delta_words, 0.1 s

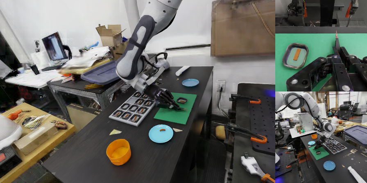R 93 424 565, 69 60 -40, -50 0 -86, 10. Camera 450, -10 47 88, 98 22 0

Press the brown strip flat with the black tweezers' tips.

R left 3 down 5 away 1 tipaway 1 tipleft 1 close 8
